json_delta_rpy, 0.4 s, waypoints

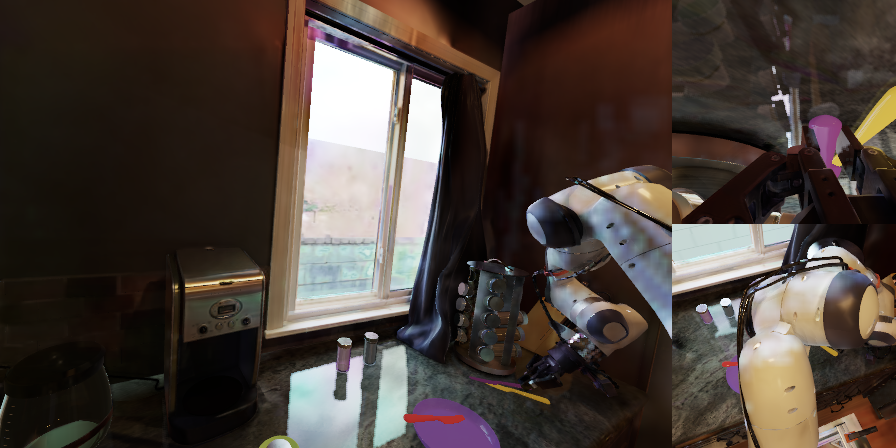R 388 -338 16, 47 42 -77, -65 76 2, 22. Camera 41 577 528, 86 -51 -10, -50 -86 8

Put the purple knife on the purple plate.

{"arm": {"position": {"x": -2.2, "y": 5.7, "z": 38.1}, "rotation": {"roll": 0.3, "pitch": -1.6, "yaw": -0.5}, "grip": 0.00}}
